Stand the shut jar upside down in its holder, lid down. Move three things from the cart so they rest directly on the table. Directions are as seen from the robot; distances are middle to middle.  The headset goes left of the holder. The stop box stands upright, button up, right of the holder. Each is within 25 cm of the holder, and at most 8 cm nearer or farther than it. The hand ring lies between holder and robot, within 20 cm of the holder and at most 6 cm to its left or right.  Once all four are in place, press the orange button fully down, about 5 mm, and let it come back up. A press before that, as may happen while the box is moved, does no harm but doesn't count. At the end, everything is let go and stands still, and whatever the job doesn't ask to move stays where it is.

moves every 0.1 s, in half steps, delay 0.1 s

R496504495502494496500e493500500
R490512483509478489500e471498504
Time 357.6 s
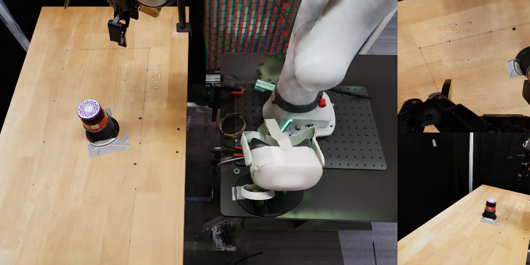C563 R454646399489599510476507403087e573542374

R476526463517454475500e436498507
R461540442528428460500e397502508
R442552423537406446500e355510504
R424562409545388436500e319522492
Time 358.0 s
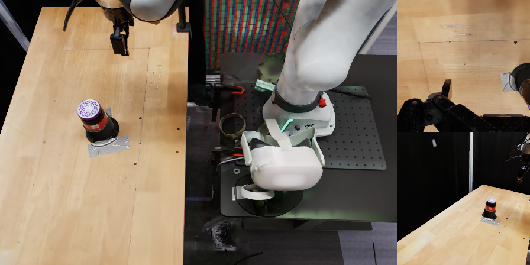C563 R453650394496598518501518402087e566542374

R408570396551378426500e295540476
R396576387554374421500e283562459
R389578378557374422500e285584441
R386576370559380425500e301602422
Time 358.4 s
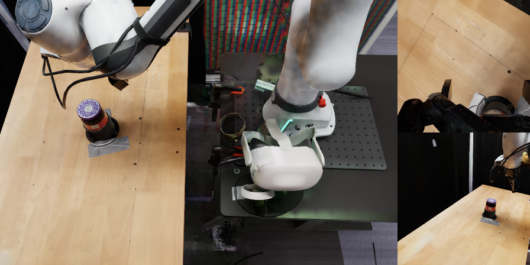C563 R444659378509589545565529430087e543546370

R391572366558390431500e324614410
R401564369554406439500e350620406
R415554382550422449500e381614411
R430540403541442461500e412600426
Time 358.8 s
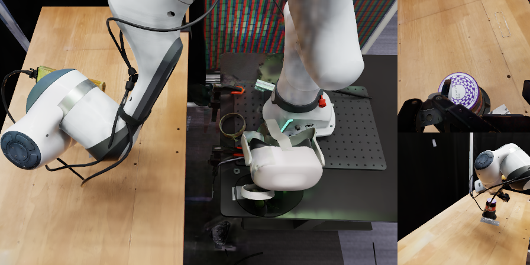C563 R432671358501569572598514486087e520559359

R448524434529462472500e440576447
R463508465515480484500e463548470
R472494488509492491500
R480486500505498496500
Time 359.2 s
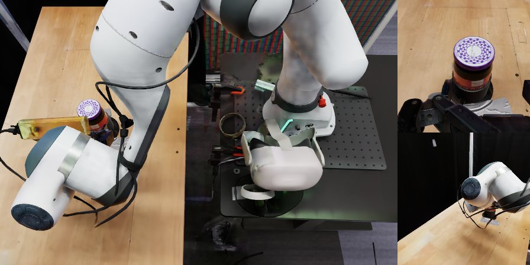C563 R426677347493559581600501508087e511570351

R487484502
R490486503
R491490501
R493492500
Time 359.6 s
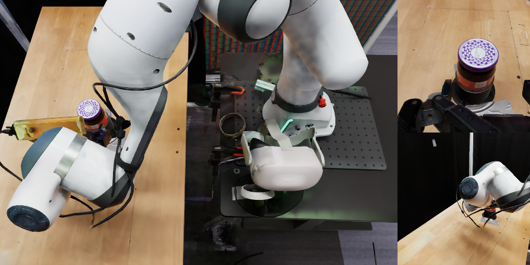C563 R425675347493558581600500509087e511570350

R496498501
hold
hold
hold
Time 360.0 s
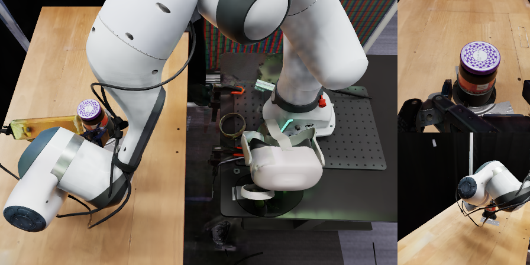C563 R424675347493557582600500509087e510571350

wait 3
R498516518
R495534538
R495554555
R495568565
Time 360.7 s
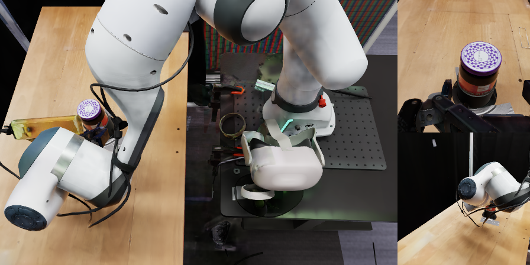C563 R424676349494556582600499508087e509572351

R495574568
R496574567
R498562558496500505500
R501550549496500505500
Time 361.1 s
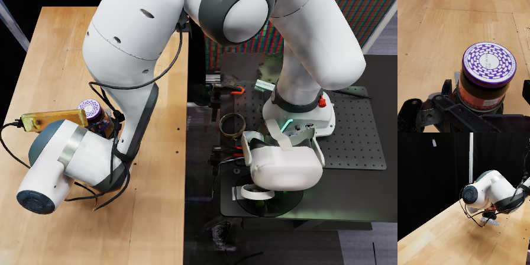C563 R422686359495556583600497508087e506574353

R503536538495498506500
R503528528495498506500
R502520520495498506500
R505516516496498505500
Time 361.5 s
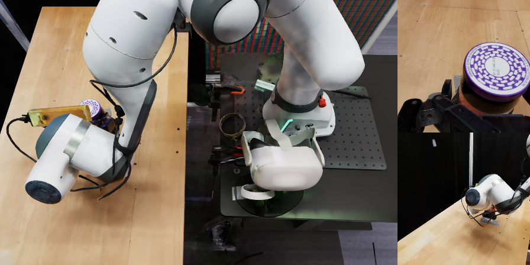C563 R422690364495556583600497508087e504576355

R505514514496498505500
R505514511496500505500
R504514509495500506500
R503512508495500506500
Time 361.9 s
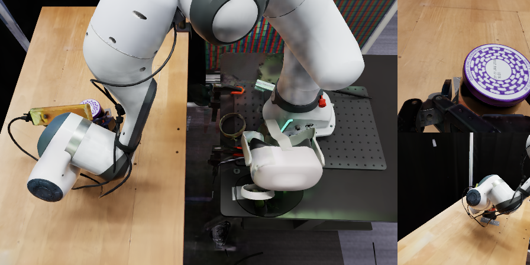C563 R422691365495555583600497508087e504576356

R503512508495500506460
R505512506496498505460
R505512506496498505460
R505508506495498504460
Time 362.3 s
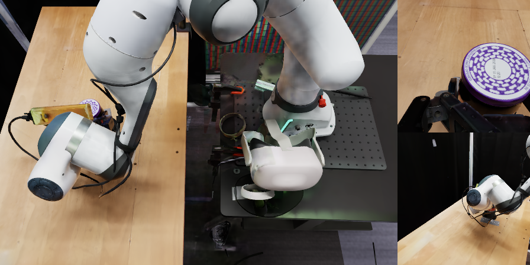C563 R422691366495556583600498508074e504576356

R501506504495498504460
R501506504495500504460
R500506503497500502460
R500506503
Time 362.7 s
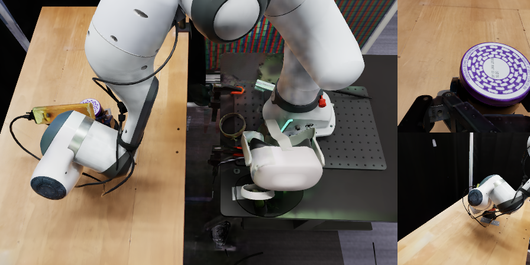C563 R422692366494556582600499508072e505575356

R500506503
R500506503
R500506503
R498496501
R498486501
R497476500
R496464498
R496448498
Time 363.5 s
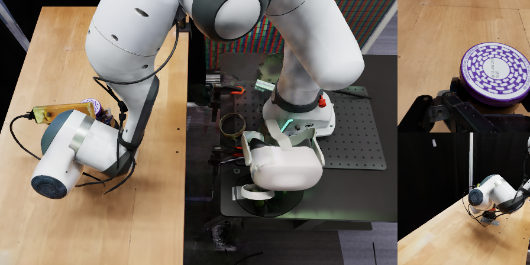C563 R422691366494557582600499508072e505574356

R496434498
R496418498
R496404498
R496394498
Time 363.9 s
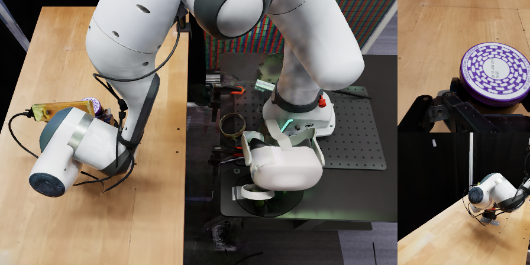C563 R422689366494558582600499508072e506573356

R496388498
R497384500
R497382500
R499400498
